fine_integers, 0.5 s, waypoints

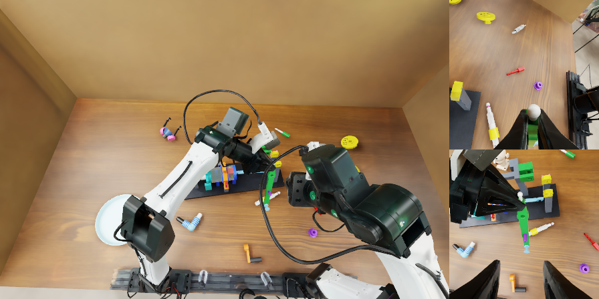R 218 -126 368, 52 18 -83, 5 -98 -18, 37. L 310 -91 262, -14 -85 -52, -88 -14 45, 10. Camera 12 40 895, 49 1 -87, 3 -100 0
21836,-12559,36823,-28371,57,-8106,3709,31020,-9116,26203,17962,-11927,5046,955

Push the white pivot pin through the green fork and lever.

27158,-15292,36010,-27823,-2721,-7044,3840,34061,-11909,26115,18000,-13886,7440,0
